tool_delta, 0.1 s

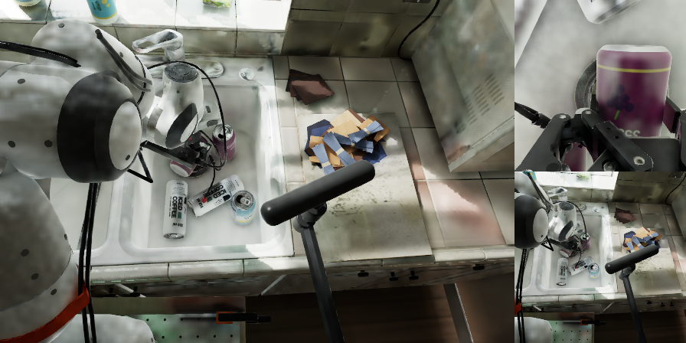R -101 913 473, 0 100 -5, -90 3 44, 65. Camera 740, 10 90 42, 99 -11 0

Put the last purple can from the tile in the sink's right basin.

R500500511497499501499
